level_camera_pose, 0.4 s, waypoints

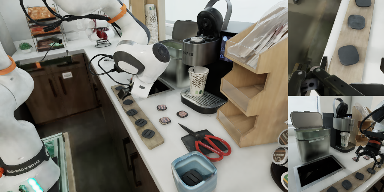R -102 410 745, -42 73 55, 80 0 60, 84. Camera 478, -4 49 87, 100 9 0
R475603436458573555580500560084

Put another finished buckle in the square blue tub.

R476604421492599509578501562084
